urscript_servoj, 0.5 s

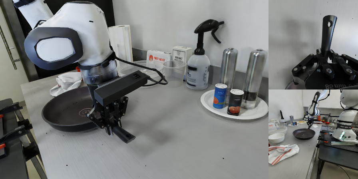R joints -43 29 6 -134 -20 166 -112, 429 -290 63, 4 -6 -100, -100 -7 -4, 25. Camera 260 -673 390, 50 75 -44, 80 -59 -9
servoj([-0.7534, 0.5023, 0.1124, -2.3346, -0.3550, 2.9016, -1.9615])
rq_move(182)

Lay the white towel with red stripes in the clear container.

servoj([-0.7922, 0.5056, 0.1258, -2.3139, -0.4047, 2.8456, -1.9793])
rq_move(88)
